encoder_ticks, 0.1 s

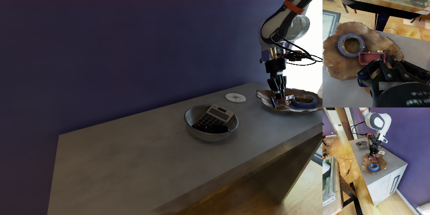R joints -3 30 -3 -120 4 121 -13, 435 -35 72, -48 9 -87, -6 99 14, 26. Camera 127 751 420, 76 -40 -51, -49 -87 -4
2014,2390,2015,684,2092,3422,1897,26

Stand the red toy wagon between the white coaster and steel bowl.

2017,2389,2016,668,2092,3454,1900,23
